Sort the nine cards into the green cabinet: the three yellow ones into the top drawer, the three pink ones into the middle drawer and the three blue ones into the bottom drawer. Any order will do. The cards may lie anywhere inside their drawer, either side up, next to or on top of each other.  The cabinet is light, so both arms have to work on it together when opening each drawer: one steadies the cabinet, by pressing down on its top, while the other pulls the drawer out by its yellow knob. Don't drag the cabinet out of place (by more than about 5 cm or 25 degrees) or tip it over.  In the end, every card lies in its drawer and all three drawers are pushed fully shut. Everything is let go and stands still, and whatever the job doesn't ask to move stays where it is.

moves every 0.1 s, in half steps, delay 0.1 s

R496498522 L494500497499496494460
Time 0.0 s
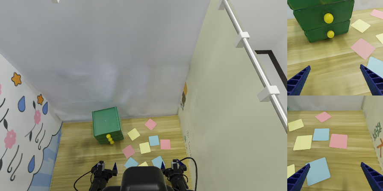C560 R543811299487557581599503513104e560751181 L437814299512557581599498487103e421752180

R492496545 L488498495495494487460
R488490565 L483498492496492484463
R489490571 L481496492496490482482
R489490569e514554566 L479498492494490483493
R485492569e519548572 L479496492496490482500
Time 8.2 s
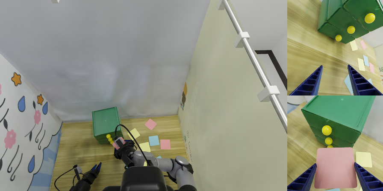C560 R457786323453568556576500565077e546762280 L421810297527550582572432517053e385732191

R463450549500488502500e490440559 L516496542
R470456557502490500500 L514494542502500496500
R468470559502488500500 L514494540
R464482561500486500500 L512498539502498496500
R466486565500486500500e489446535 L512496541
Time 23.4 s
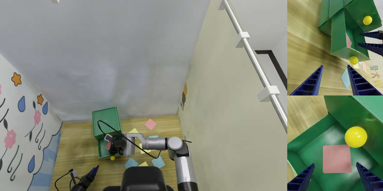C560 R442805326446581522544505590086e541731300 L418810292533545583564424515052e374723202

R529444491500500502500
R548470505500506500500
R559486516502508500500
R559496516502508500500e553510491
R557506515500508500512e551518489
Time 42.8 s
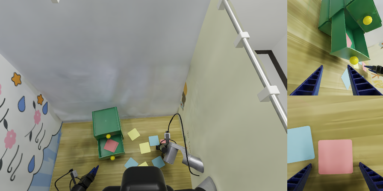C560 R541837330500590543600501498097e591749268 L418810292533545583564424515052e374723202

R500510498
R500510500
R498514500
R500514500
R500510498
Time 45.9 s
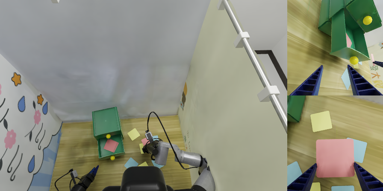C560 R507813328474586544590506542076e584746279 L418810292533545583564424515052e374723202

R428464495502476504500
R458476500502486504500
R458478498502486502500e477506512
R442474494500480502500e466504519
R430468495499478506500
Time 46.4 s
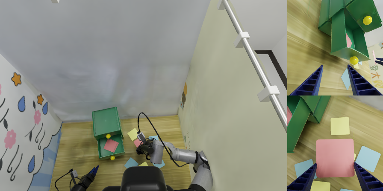C560 R493807325465586538581508558076e578746284 L418810292533545583564424515052e374723202

R436468498502478504500
R432468494502476502500
R438472494500480502500
R440476494500480502500
R436476494500478502500
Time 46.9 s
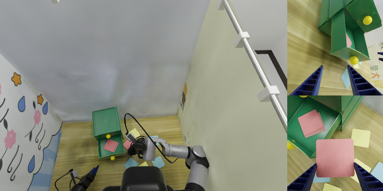C560 R476800322456585529567510573076e567744291 L418810292533545583564424515052e374723202

R446480495500482502500
R446482497500482502500
R436482494498480502500
R452484497500486502500e457500510
R454492502500486500500e455502506
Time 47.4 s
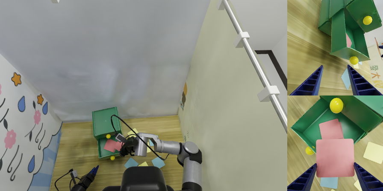C560 R461796320450585519553512584076e556741295 L418810292533545583564424515052e374723202

R440496500498482500500
R441508508498488502500
R456524516500494502500
R470538517
R472538519
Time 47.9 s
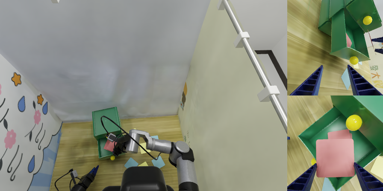C560 R449799321448584513543513589076e545742296 L418810292533545583564424515052e374723202

R478538520
R480536516
R489522509
R489518507e487490505
R487520511e484488504
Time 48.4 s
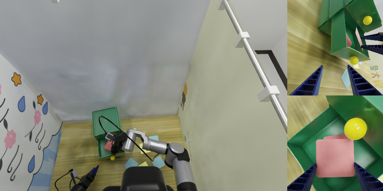C560 R444807325448584512543514589076e539744295 L418810292533545583564424515052e374723202

R489516511
R491512507
R489508505
R491508505
R491506505e491486505
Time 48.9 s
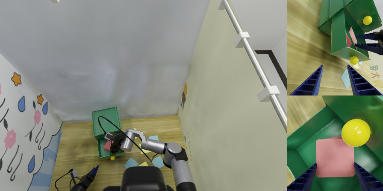C560 R442812327448584513543513589076e536743295 L418810292533545583564424515052e374723202

R491506505e491484507
R495506510
R495508506
R494502501
R496500502500500500514
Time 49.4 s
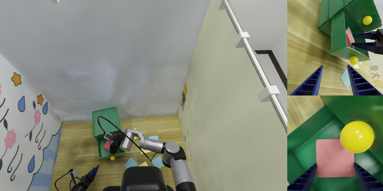C560 R441814328448584513543513589076e534742295 L418810292533545583564424515052e374723202

R496498502500500500510
R496496500500500500505
R496496500
R496496500
hold
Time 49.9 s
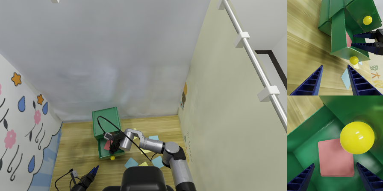C560 R441814328448585513543513589086e534742295 L418810292533545583564424515052e374723202

hold
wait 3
R511480493
R522462484
R528446483
R528440477
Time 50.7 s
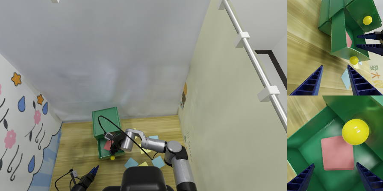C560 R444809326449585512544514589086e538740297 L418810292533545583564424515052e374723202

R528442477
R526440478 L521504508
R526436482504498502500 L543510514
R515458491 L533502513
R501458506506502503500 L536504522
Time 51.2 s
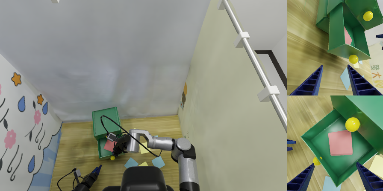C560 R450794321448584513544513589086e547735299 L423812293533545583564425515052e377728199

R496444520508504505500 L553510529
R496448522507502507500 L546502528
R491460531507502507500 L523500532
R482458544509504507500 L512500541
R477452552513504509500 L512498547
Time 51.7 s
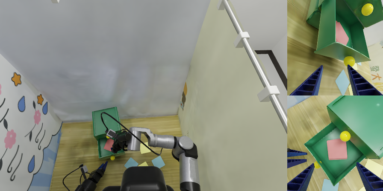C560 R449783326444581520545510589086e548731301 L432814299534545583564425515052e384739195

R485472531507502507500 L505498529
R486484537507500509500 L497498534
R479484556511500511500 L493502550
R477484568513502513500 L492496564
R486492539507500509500 L494498540
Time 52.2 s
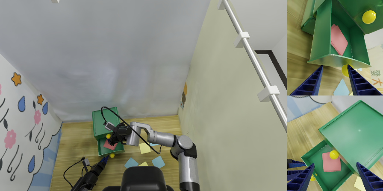C560 R443775339438573528546505589086e547729301 L432814310534545583564425515052e388747199

R490500541507498509500 L492498539
R483504557511496513500 L489500551
R483506569511500513500 L486496563
R490506539505500507500 L490498537
R490508539503500508500e486518495 L490498541
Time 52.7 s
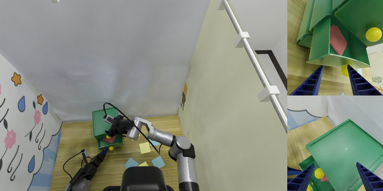C560 R439774352430564533543501590086e544731301 L430814322534545583564425515052e387754207

R483510553509498513500 L486500559
R494514542505500509500 L489496551
R500524522 L490498541
R496532516502500504500 L490502545
R499526508 L490498543
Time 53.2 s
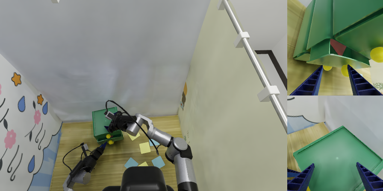C560 R436777361426557534542500591086e541734299 L427814333533545583564424515052e386757215

R504516500 L493500531
L503502492
R500504498e504490504 L510500459
Re504488504 L515490449
R504500502 L514476457
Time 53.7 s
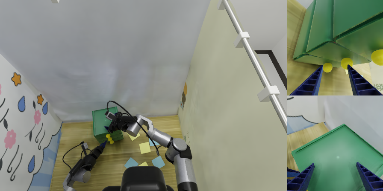C560 R436780361425557534542501591086e541735299 L427814333533545583564425515052e386757216

L516452475
L515438489
L512434501
L510448503
L510458505
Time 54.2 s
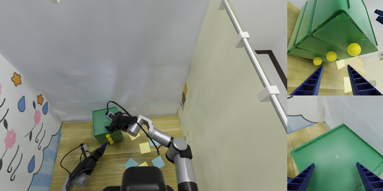C560 R436780361425557534542500591086e541735299 L431802328533545583564425515052e391757207

L508466505
L506472505
Re502486504 L504476504
Re501486506 L504480504
L504482504
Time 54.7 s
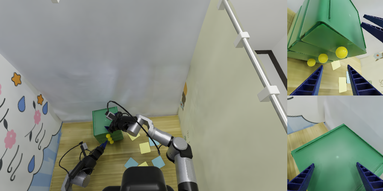C560 R436780361425557534542501591086e541734300 L432795329533545583564425515052e392758207

L504484504
L502486502
L502486502
L502488502
L502492502
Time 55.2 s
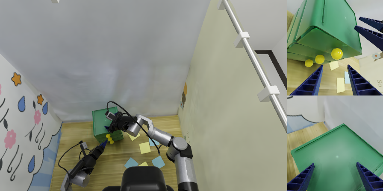C560 R436780361425557534542500591086e541733300 L433791329533545583564425515052e392759208

L502496502
hold
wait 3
R500512500 L506504517
R500522500 L509512529
R502524498 L508512523
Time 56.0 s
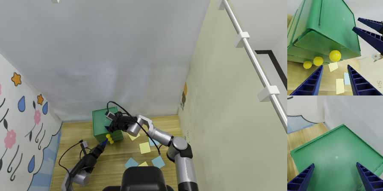C560 R436780362425556535542500591086e541733300 L433791332533544583564425515052e392760210

R500522498 L506512519
R500518500 L508512519500502500500
R500518498 L508512517
R500514498 L505508513
R498512498 L503506510
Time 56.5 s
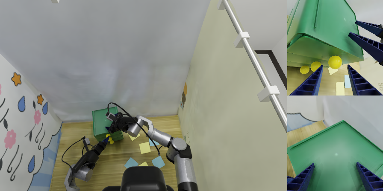C560 R436784362425557535542500591086e541735299 L435794337534544583564424514052e393763215

R500514498 L503506508
R500514498 L505508509
R500516498e498496502 L505508509
R500514498e498494502 L503508508
R504512500 L501506506
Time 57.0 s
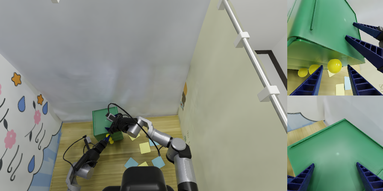C560 R436786361425556534542501591086e540735299 L436795339534544583564424514052e394765217

R506512501 L502504502500500500465
R506512501 L500502500500500500465
R506512501 L500502500500500500479
R506512499 L500500500500500500488
R506512499 L500500500500500500488
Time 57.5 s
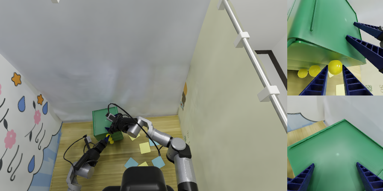C560 R435786361424556535542501591086e540735299 L437795339534544583564424514030e395765217

R506512499 L500500500500500500488
R506512499
R506512499
R506512499
R506512499
R506512499
R506512499
R506512499
R506512499
R506512499 L504500480
R506512499 L508500461
R506512499 L512502441
R506512499 L515502431
R506512499 L510502457
R506512499 L510502457
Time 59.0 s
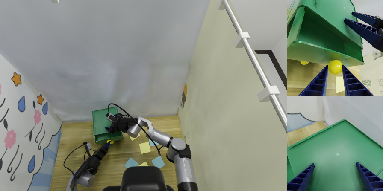C560 R435786361424556535542501591086e540735299 L439795328534544583564424514030e397762206

R506512499 L514502441
R506512499 L510502455
R506512499 L510502463
R506512499 L510502459
R506512499 L510502457
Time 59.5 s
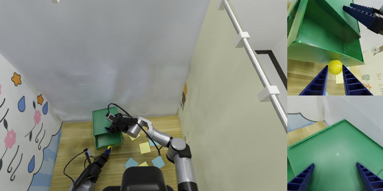C560 R435786361424556535542501591086e540735299 L441795317534544583564424514030e399757196

R506512499 L506502474
R506512499 L506502480
R506512499 L506502478
R506512499 L506502478
R506512499 L506502480
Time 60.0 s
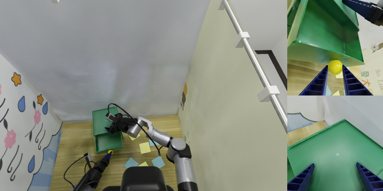C560 R435786361424556535542501591086e540735299 L442795311534544583564424514030e401753190

R506512499 L506502484
R506512499 L505502486
R506512499 L505502486
R506512499 L506502484
R506512499 L506502484
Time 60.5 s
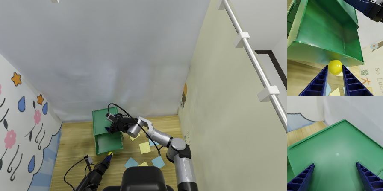C560 R435786361424556535542501591086e540735299 L443795308534544583564424514030e401750188

R506512499 L503502490498502500523
R506512499 L502502496498502500523
R506512499 L502500498500500500515
R506510499
R506510499
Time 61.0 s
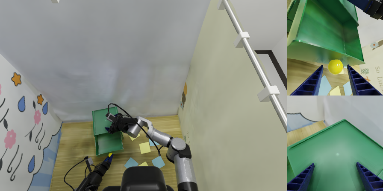C560 R435786361424556535542501591086e540735299 L443795306534544583564424514051e401749187

R506512499
R506512501
R506510501
R506512499
R506512499
R506510499
R506510499
R506512499
R506512499
R506512499
R506492499 L504500476
R506470499 L509500453
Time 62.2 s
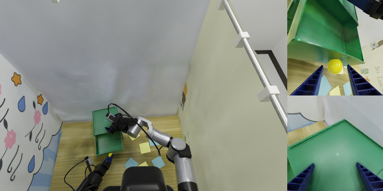C560 R436786361425556535542501591086e541734299 L444795306534544583564424514051e401747186

R516458502500502496500 L499504446
R524456502500502498500 L486500452
R546468504498504496500 L469498467
R560476504497508494500 L456498480
R562480504497508494500 L449500485
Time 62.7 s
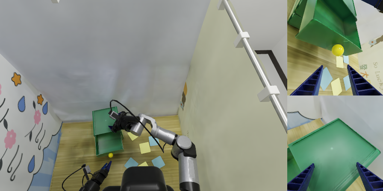C560 R445779362429561536546501589086e548729301 L440794295534543583563424514051e395733182

R560486502497508494500 L451500489
R566492504497510494500 L450500493
R568496502497510494500 L448500495
R540498500498506496500 L466502497
R536512497496506496511 L466502497
